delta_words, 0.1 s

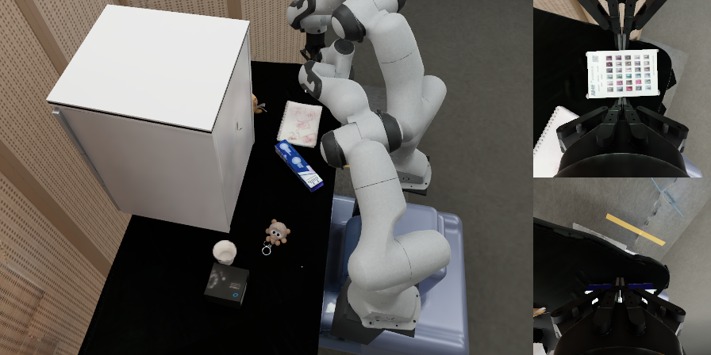R 203 1275 1327, 5 95 -31, 98 2 21, 1. L 231 1277 1201, -8 95 31, 98 1 22, 1. Camera 1317, 0 85 52, 100 0 0

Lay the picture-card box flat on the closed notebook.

R left 1 up 26 near 20 tipnear 2 ccw 1 tipright 2 close 1 L left 2 up 39 near 12 tipaway 1 tipright 1 close 1
